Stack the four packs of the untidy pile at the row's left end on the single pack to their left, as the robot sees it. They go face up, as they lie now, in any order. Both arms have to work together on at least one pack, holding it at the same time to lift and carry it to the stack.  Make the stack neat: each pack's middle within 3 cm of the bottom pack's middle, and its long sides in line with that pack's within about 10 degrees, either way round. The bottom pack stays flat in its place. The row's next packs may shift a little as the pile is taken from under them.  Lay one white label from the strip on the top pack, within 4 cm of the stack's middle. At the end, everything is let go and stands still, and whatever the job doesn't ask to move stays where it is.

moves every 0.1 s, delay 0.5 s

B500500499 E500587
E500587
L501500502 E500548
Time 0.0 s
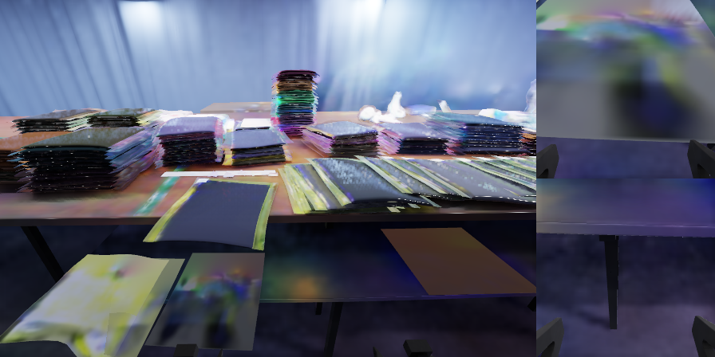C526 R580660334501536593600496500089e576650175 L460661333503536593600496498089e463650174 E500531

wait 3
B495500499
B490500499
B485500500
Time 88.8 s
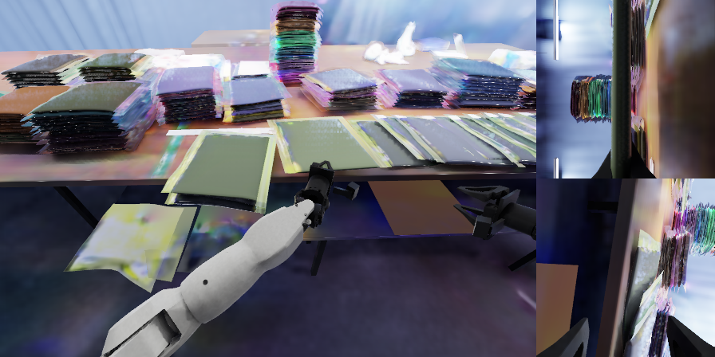C543 R628612351460534585485406531054e647619199 L546607384541501591500600498006e439633271 E500544

L467484495501503500494
L459490498500502501494
L461494495
L467494493499503501494
L466498494499503501494
L463501494498503500494
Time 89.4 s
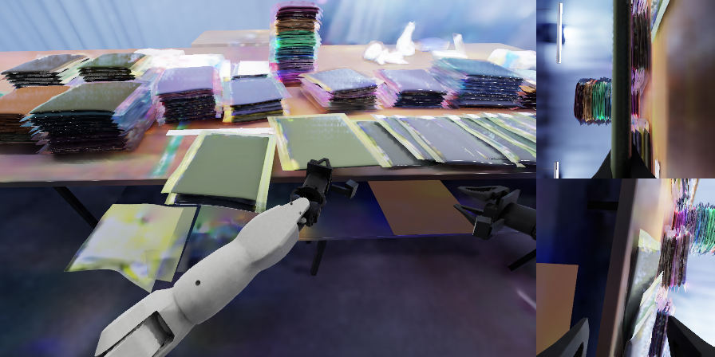C543 R628612351460534585485406531054e647619199 L540601383544499590501600500006e434632270 E500544

L463500495499502500494
L462502495499503501494
L463505493499504501494
L463504493
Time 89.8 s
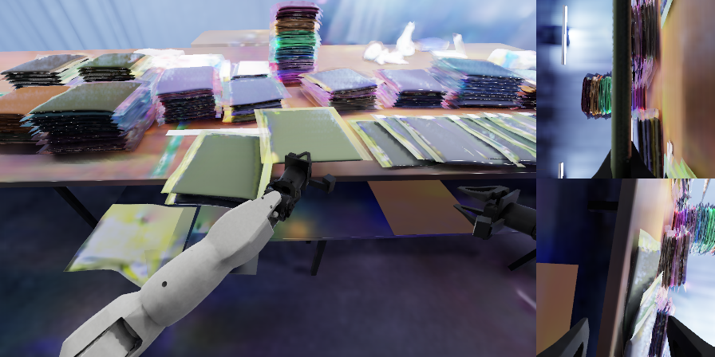C543 R628612351460534585485406531054e647619199 L527596382547500588500600500006e421629267 E500544

L461504495500502501494
L463505494499503500494
L464504494499503500494e474491478
L461505494499502501494
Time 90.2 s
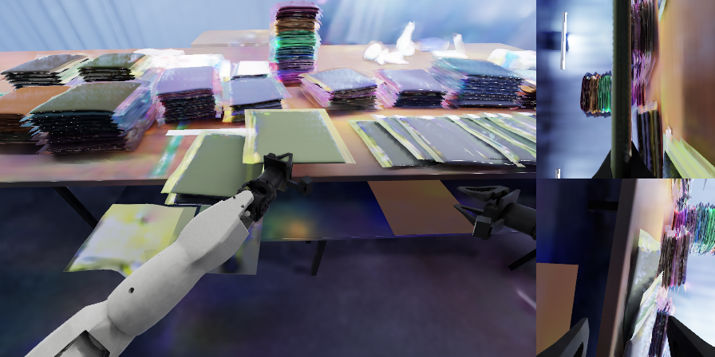C543 R628612351460534585485406531054e647619199 L513596379552500586501600499006e410627261 E500544

L462505493499503500494
L465507493498503500494
L462505495499503501494
L461503494499503501494
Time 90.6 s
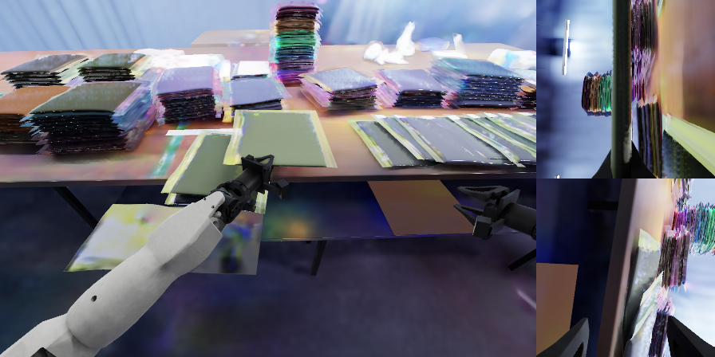C543 R628612351460534585485406531054e647619199 L499596378554500584500600500006e399623254 E500544

L461503495499502501494
L461505495498502501494
L462506494498503500494
L463504494499502500494
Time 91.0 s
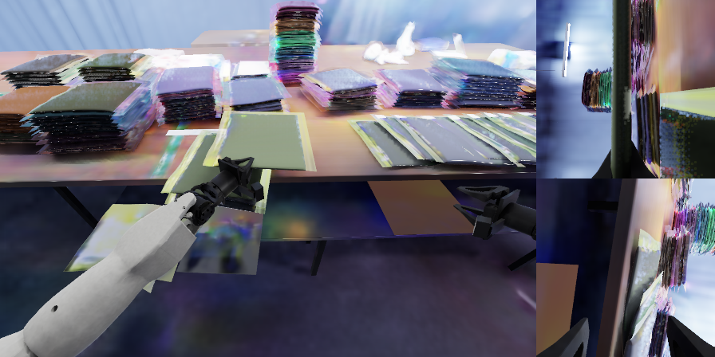C543 R628612351460534585485406531054e647619199 L486597376558500581501600500006e389618246 E500544

L461508496499502501494
L463513495498503501494
L473512496e490491486
L479515498e496498488
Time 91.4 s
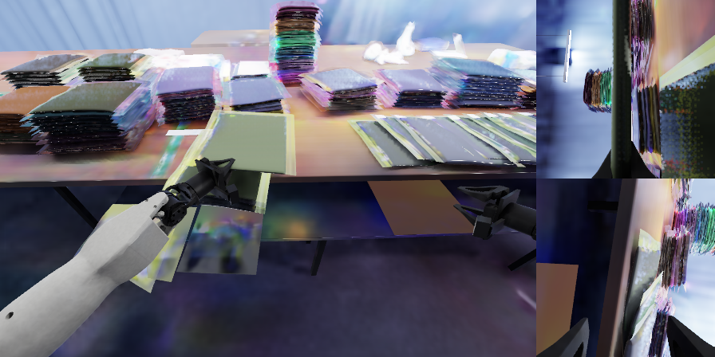C543 R628612351460534585485406531054e647619199 L472596374562500578500600500006e380611240 E500544

L487519498499501499494
L492522497
L493520498
L495517499
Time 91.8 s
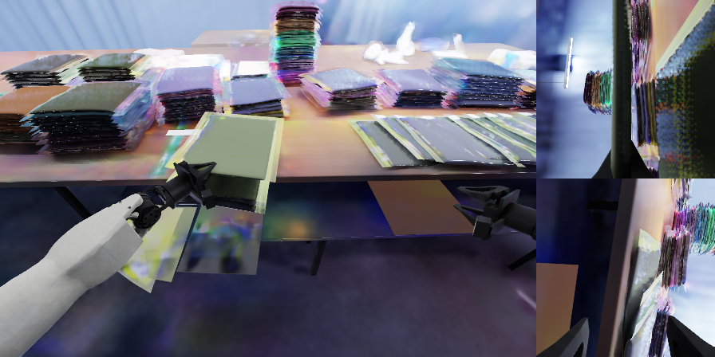C543 R628612351460534585485406531054e647619199 L458598372564501577498600500006e374605235 E500544

L497514499
L498510499
L499507499
L499509499
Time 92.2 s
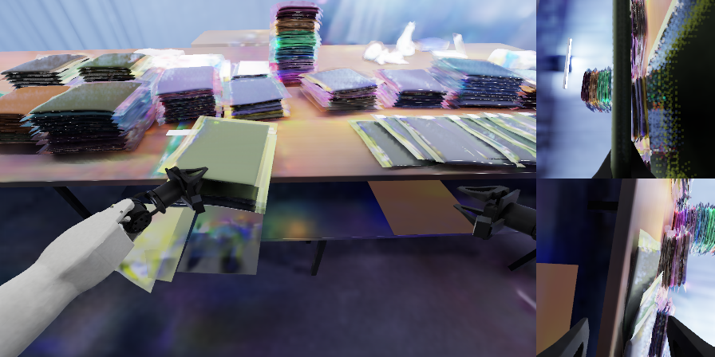C543 R628612351460534585485406531054e647619199 L454604372565500576499600500006e373605232 E500544

L500510499
L500510499
L500508499
L500506499
